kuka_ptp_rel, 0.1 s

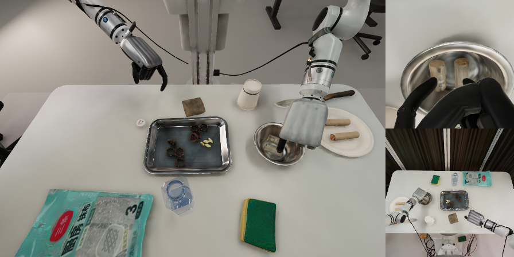R joints 59 -73 -24 -103 -82 58 -45, 316 -174 98, -12 -1 -99, 33 94 -5, 84, tips -42 75 135, -52 145 140, -39 71 78, -49 76 61, -64 78 50. L joints -56 -87 5 -68 50 38 28, 490 235 42, -11 -23 -97, 90 -43 0, 32, tips 21 93 122, 42 122 143, 33 73 79, 47 77 69, 61 81 58. Camera 719 7 469, -53 -6 -84, -5 100 -4

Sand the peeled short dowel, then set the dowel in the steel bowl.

R: GRIP(89.8)
L: PTP_REL {A1 -1.10, A2 2.83, A3 -0.05, A4 -3.46, A5 -1.66, A6 0.12, A7 1.20}
L: GRIP(41.5)
L: SET_index({index_x 0.0, index_y 1.1, index_z 0.2})
